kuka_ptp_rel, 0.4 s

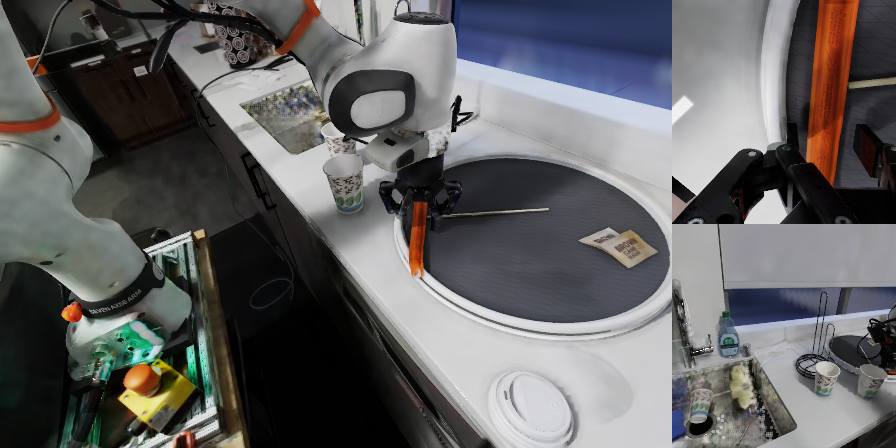R joints -12 16 0 -130 0 147 113, 525 -111 230, -1 0 -100, 81 -58 -1, 43. Camera 264 -495 676, 19 71 -67, 90 -40 -16

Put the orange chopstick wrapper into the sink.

PTP_REL {A1 -0.08, A2 0.92, A3 0.05, A4 0.01, A5 -0.02, A6 0.93, A7 -0.02}
GRIP(44.4)
